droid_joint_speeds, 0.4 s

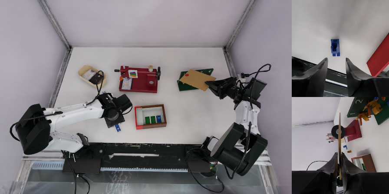R joints -34 67 39 -12 -61 50, 294 -314 211, 80 51 -31, -21 -24 -95, 3. L joints -52 78 46 -55 -17 -77, 140 151 66, 26 15 -95, 43 -90 -2, 33. Camera -147 -22 874, 48 2 -88, 2 -100 -1

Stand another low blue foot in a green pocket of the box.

[0.00, 0.00, 0.00, 0.00, 0.00, 0.00, 1.00, 0.02, -0.01, -0.04, 0.01, -0.01, -0.02, 0.59]
